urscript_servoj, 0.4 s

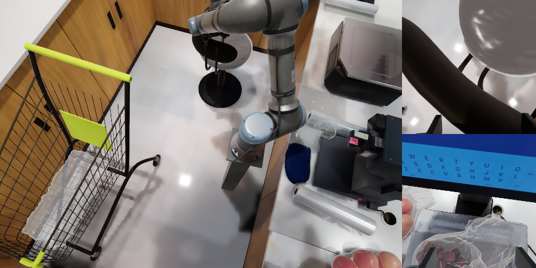R joints -71 -54 -112 -76 81 16, 380 -385 411, 48 1 -88, 1 -100 0, 87. L joints 37 -124 -99 -46 90 10, -272 911 -23, -1 1 -100, 89 46 0, 88. Camera -113 -96 1048, -9 39 -92, 97 23 0
servoj([-1.2434, -0.9426, -1.9610, -1.3314, 1.4192, 0.2731]) # right
rq_move(2) # right
servoj([0.6477, -2.1721, -1.7281, -0.8028, 1.5693, 0.1664]) # left
rq_move(0) # left

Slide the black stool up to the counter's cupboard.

rq_move(1) # right
servoj([0.6877, -2.1696, -1.7335, -0.8056, 1.5721, 0.3001]) # left
